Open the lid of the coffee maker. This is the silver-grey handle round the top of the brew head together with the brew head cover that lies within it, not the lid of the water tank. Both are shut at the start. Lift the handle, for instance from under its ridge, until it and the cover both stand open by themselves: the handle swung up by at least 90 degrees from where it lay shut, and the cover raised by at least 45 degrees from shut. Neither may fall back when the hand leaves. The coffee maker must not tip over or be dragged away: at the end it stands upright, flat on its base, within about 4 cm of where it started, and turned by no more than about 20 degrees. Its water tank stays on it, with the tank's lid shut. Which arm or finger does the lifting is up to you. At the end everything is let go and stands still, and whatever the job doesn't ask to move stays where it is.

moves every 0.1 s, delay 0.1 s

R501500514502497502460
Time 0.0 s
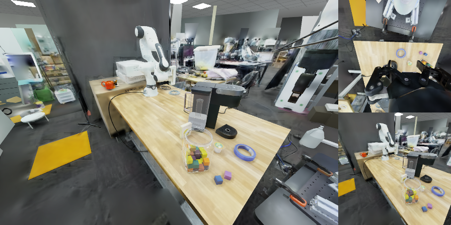C530 R620549350502600502421502439088e684462250

R503500528504494505460
R505500541505492507460
R508500549505490507460
R509501553506490507460
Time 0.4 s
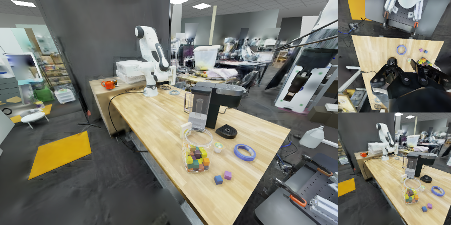C530 R620549357495600506424500435050e684461251

R507500541504492504460
R507498542505492504467
R506496545505491504484
R507495551507490506493
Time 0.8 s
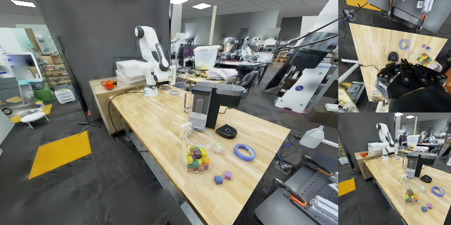C530 R622550369487599510429498429004e683458257

R506496540505492504500
R504497541504492505500
R500496543504491506500
R498495549505489508500
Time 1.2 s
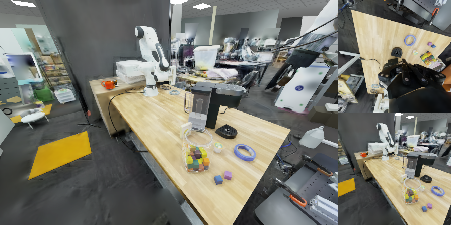C530 R625549380482597515435499424000e682456264

R496496539503492507500
R497497541504492507500
R496497540504492506500
R496496540504492507500
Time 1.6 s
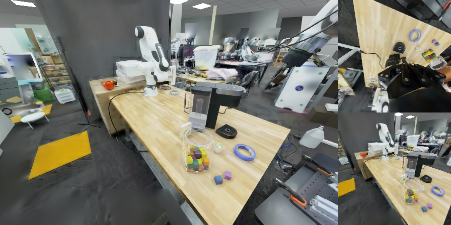C530 R627549393473594518443499418000e681454273

R497496534503493506500
R497496531503494505500
R496496527503495504500
R495495524503495504500
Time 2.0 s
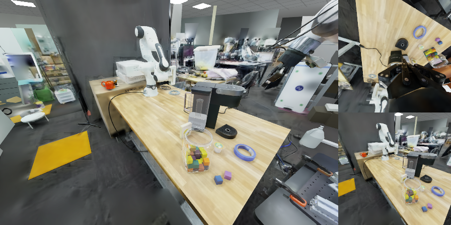C530 R628549400468593519447499415000e680453279

R495495521503496503500
R496496519502496503500
R496496517502497503500
R496496516502497503500
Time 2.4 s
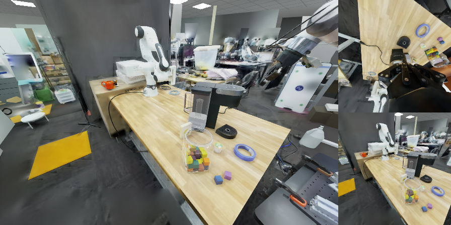C530 R628549405465591520450500413000e678452282

R496496516502497503500
R496496516502497503500
R496496513501498502500
R495496511
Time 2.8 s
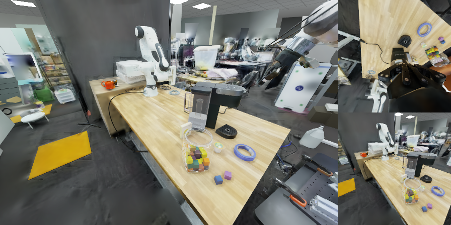C530 R628549408463591520452500412000e678452285

R495496508
R494496506
R495496505
R495496505
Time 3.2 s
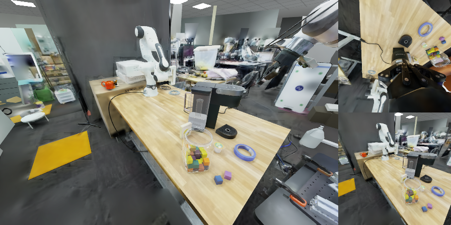C530 R628549409463591520452500412000e677452286

R496497505
R498499503
hold
hold
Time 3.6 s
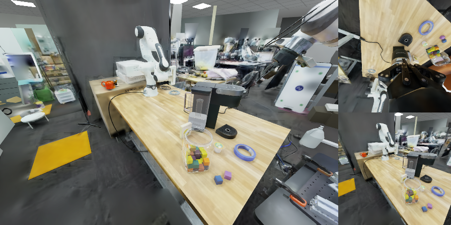C530 R627548410462590521453500412000e677452287

hold
hold
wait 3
R499513499
R498528499500499501500
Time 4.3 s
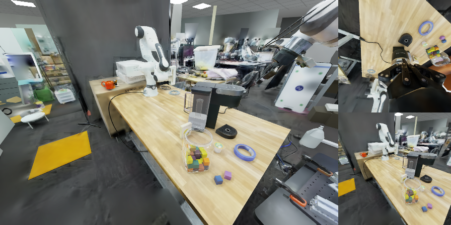C530 R627548410462590520453500412000e676452287

R494542500
R492552503501499499500
R493544503
R492541505501500497500
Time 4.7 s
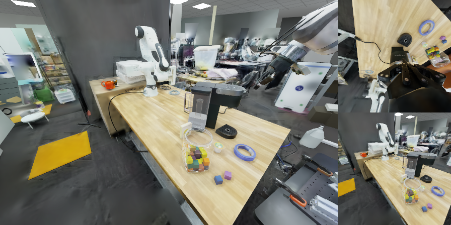C530 R625557410459589519455498411000e673452292

R491538506
R490533506
R491529508
R492519508502500498500
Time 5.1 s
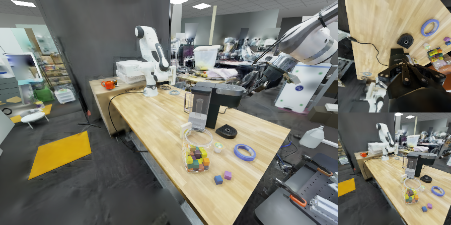C530 R621568411459589518455498411000e666452298

R493510510502500498500
R494502510
R495498509
R495494507
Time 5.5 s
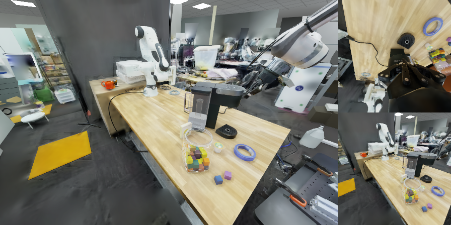C530 R617570413460590518456499410000e661453301

R496492505
R496490504
R497488503
R496483503
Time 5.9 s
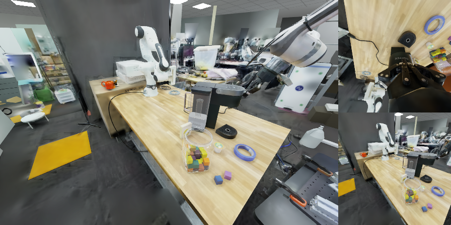C530 R616569414460589519457500410000e660453302

R495478503
R495473503
R494467502
R493461502
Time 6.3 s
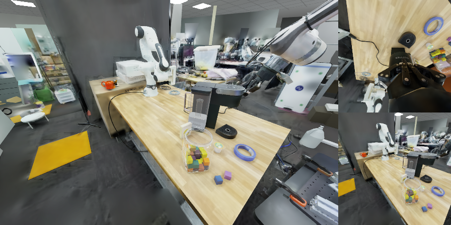C530 R617567415462591518457500410000e661452301

R492458501501502502500
R492456499
R493456498
R492453499
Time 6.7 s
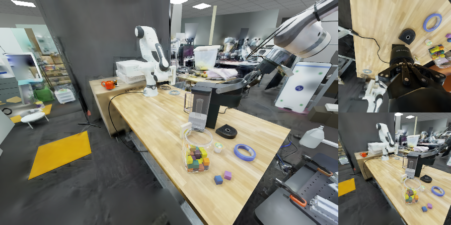C530 R614558417461590519457500410000e664452299

R492453499
R499453497500503499531
R506455495500503499531
R518457490500503499540
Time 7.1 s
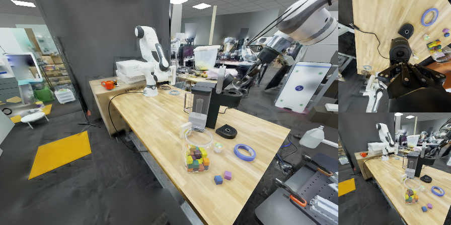C530 R610545418459589519457500410009e667452296

R528458485500503499540
R532461483500503499540
R532464481500503499540
R524472483500503499533
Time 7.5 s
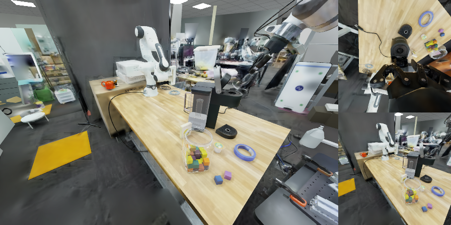C530 R615533416459589519457499410063e673452291

R517479487500503498519
R511489491500503497506
R508495493500503497500
R507499495500503497500
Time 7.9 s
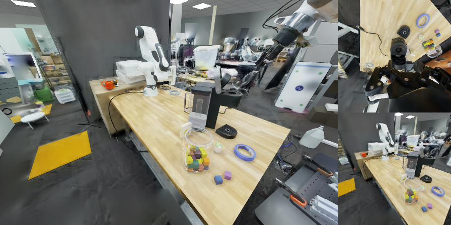C530 R619527413458589519457499410089e677452286

R507499496500503497500
R508499496500503497500
R508499496500503497500
R506499496500503498500
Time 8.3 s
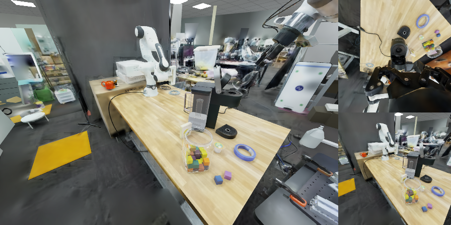C530 R619527413459589519457499410089e677452286

R504499496
R502499496
R501501496
R501502496
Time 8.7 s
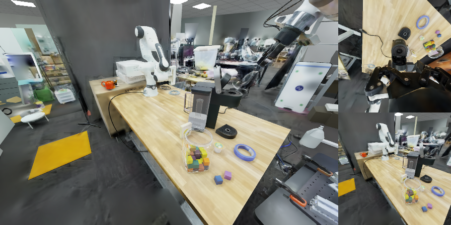C530 R620526413461590520455500411089e678452285

R500502498
hold
hold
hold
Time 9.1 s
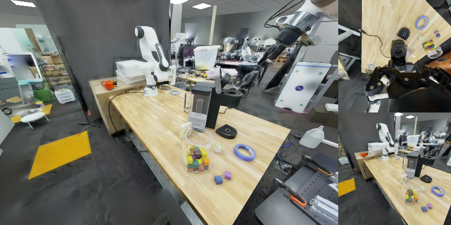C530 R621527412460590519455500411089e678452284

R499500502
R499500502
R499500502
R499500502
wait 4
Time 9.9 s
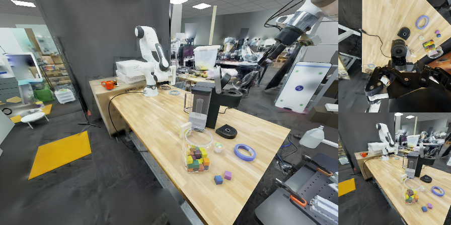C530 R621527412460590520455500411089e678452284

hold
hold
hold
hold
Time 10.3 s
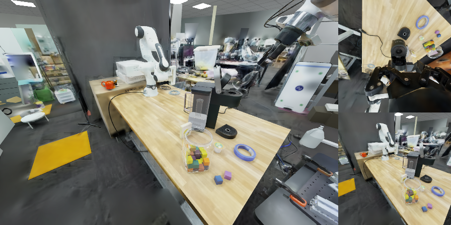C530 R621527412460590520455500411089e678452284

hold
hold
hold
hold
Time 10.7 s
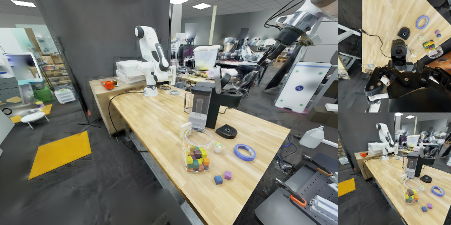C530 R621527412460590520455500411089e678452284

hold
hold
hold
hold
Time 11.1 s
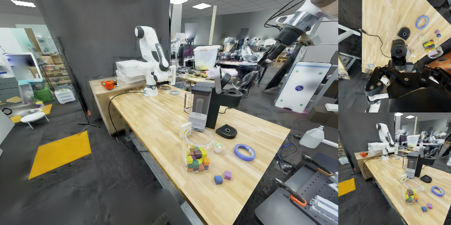C530 R621527412460590520455500411089e678452284

done
